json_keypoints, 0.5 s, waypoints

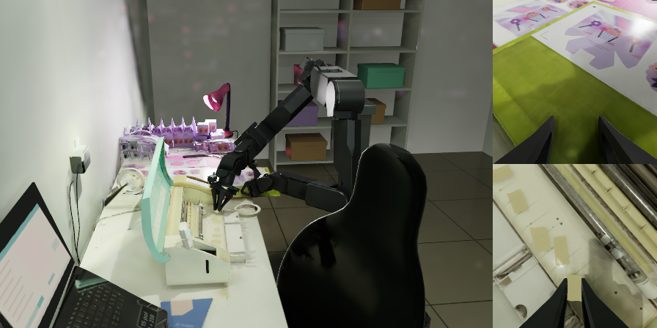R 458 207 57, 33 42 -85, 79 -61 0, 14. L 327 -44 16, 59 -63 -50, -74 -67 -2, 45. Camera 502 1789 805, -9 -94 -34, -100 9 0
{"right": {"points": [418.8, 157.1, 158.2, 444.6, 218.0, 56.6, 471.8, 196.9, 56.6]}, "left": {"points": [256.7, 32.0, 75.8, 303.3, -66.0, 15.1, 351.6, -22.1, 16.4]}}

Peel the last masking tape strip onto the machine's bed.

{"right": {"points": [416.9, 158.5, 155.7, 443.8, 219.3, 54.4, 470.1, 198.7, 54.5]}, "left": {"points": [255.9, 36.8, 68.3, 302.1, -59.3, 4.4, 350.1, -15.1, 5.9]}}
